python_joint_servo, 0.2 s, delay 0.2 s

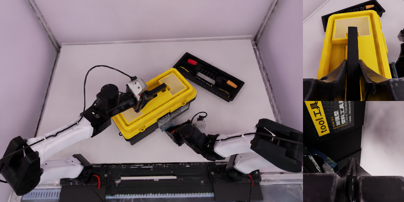R joints 62 76 11 29 24 106, 185 -42 53, 71 46 -53, -43 -30 -85, 0. L joints -41 66 36 18 14 10, 265 27 215, 56 -81 -19, -83 -55 -12, 20. Camera -199 -9 956, 51 3 -86, -1 -100 -4
right.servo_j([1.084, 1.324, 0.198, 0.508, 0.422, 1.851])
right.gripper.move(0.000)
left.servo_j([-0.722, 1.150, 0.632, 0.307, 0.237, 0.176])
left.gripper.move(0.020)

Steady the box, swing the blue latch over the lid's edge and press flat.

right.servo_j([1.094, 1.227, 0.194, 0.486, 0.443, 1.830])
left.servo_j([-0.717, 1.160, 0.612, 0.334, 0.245, 0.159])
left.gripper.move(0.000)
